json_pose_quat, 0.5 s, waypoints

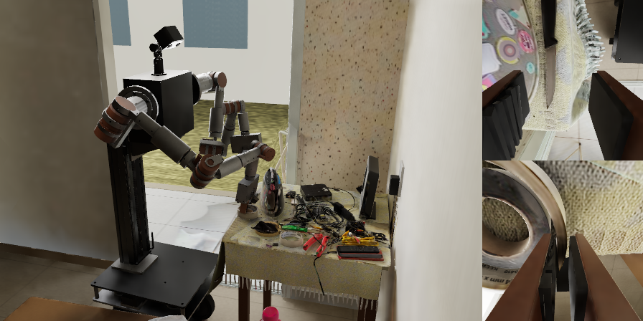R 387 -118 50, -16 -4 -99, -1 -100 4, 6. L 317 163 147, 18 -10 -98, -98 0 -18, 36. Camera 933 -1683 876, -32 88 -34, 94 34 0
{"right": {"position": [0.387, -0.118, 0.050], "rotation": [0.020, 0.997, -0.008, -0.078], "gripper": 0.006}, "left": {"position": [0.317, 0.163, 0.147], "rotation": [0.029, -0.701, 0.705, -0.097], "gripper": 0.036}}

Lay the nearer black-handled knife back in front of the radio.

{"right": {"position": [0.388, -0.119, 0.046], "rotation": [0.020, 0.997, -0.008, -0.080], "gripper": 0.000}, "left": {"gripper": 0.035}}
